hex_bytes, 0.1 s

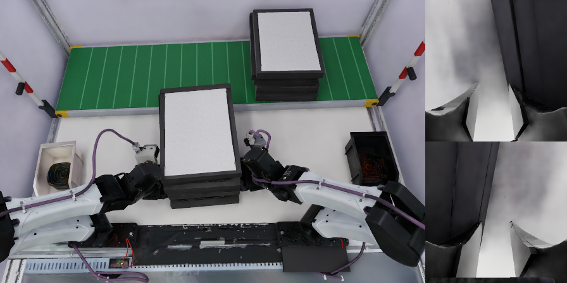R 68 918 342, -37 77 51, 93 26 27, 37. L -192 924 321, 26 79 56, 97 -23 -11, 37. Camera 953, -3 89 46, 100 4 0

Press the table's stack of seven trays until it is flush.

8008037FA7FE8057F78B48017F97FC8008008008BB
